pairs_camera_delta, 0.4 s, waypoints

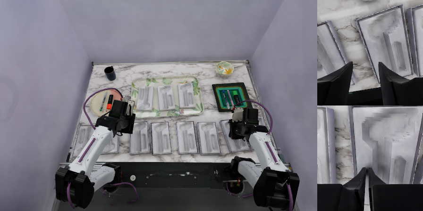R 393 157 966, -7 6 100, 99 -11 7, 5. L -164 119 930, 13 4 99, 98 16 -13, 45. Camera 962, -3 -51 -86

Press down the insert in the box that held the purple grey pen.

R: position x=-2 y=-13 z=-18 rotation rx=-0.6 ry=+0.0 rz=+0.3 grip=+1 | L: position x=+0 y=+0 z=+0 grip=+1
